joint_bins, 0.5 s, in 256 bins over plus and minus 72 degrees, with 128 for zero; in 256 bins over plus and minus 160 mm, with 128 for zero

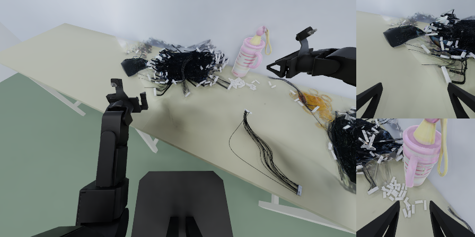R joints -70 70 85 -88 -73 8 20, 648 -379 142, 76 32 -57, 48 -87 15, 45. L joints -1 -4 1 114 6 1 -42, 559 218 61, 94 -1 -33, -1 -100 3, 99. Torso joints 120. Base. Camera 218 24 437, 50 0 -86, -1 -100 0

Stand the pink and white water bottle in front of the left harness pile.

128 127 128 130 128 129 128 118 128 128 128 128 128 128 128 252 128 128 128 128
